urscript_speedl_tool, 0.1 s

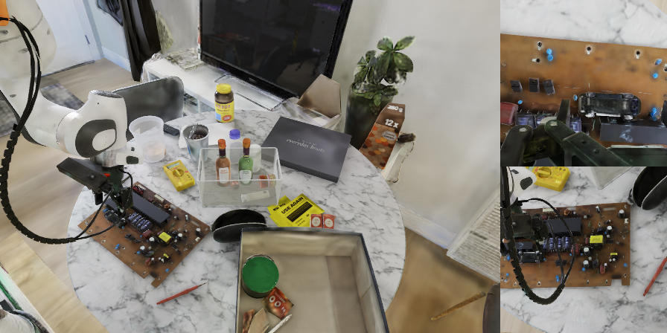R -386 684 540, -17 95 -26, -87 -1 50, 88. Camera 745, 2 68 73, 100 -3 0

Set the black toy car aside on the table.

speedl(in_tool([0.000, 0.000, 0.000, 0.00, 0.00, 0.00]), a=5)
rq_move(0)
